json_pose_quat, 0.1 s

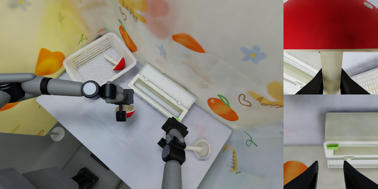R 525 -291 122, 59 -3 -81, 5 100 0, 35. L 469 -18 141, 15 -1 -99, -57 82 -10, 21. Camera 347 -201 897, 24 17 -96, 58 -82 0
{"right": {"position": [0.525, -0.291, 0.122], "rotation": [0.310, 0.025, 0.950, -0.007], "gripper": 0.035}, "left": {"position": [0.469, -0.018, 0.141], "rotation": [0.068, -0.299, 0.951, -0.029], "gripper": 0.021}}

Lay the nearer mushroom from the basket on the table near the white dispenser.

{"right": {"position": [0.524, -0.291, 0.122], "gripper": 0.036}, "left": {"position": [0.458, -0.050, 0.115], "rotation": [0.062, -0.282, 0.957, -0.026], "gripper": 0.000}}
